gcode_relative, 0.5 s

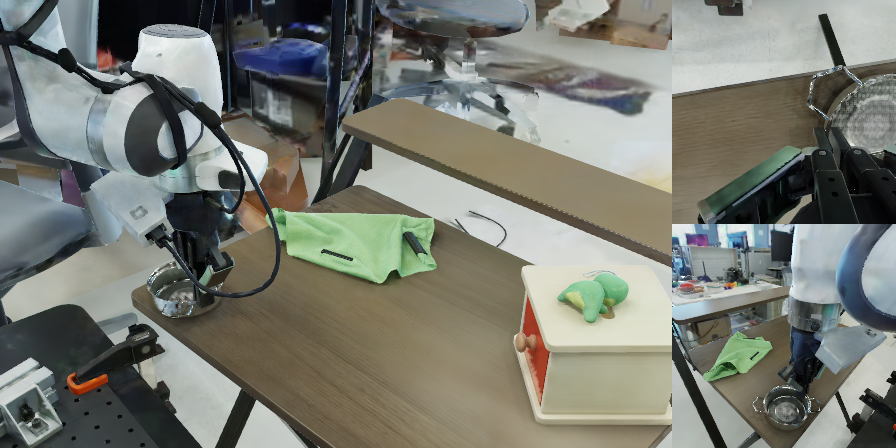R 455 224 32, 0 1 -100, -3 100 1, 8. Camera 97 -582 649, 49 71 -51, 82 -57 0

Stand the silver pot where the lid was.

G91 G1 X20.9 Y-76.7 Z36.2 A0.0 B0.0 C0.0 S0.0
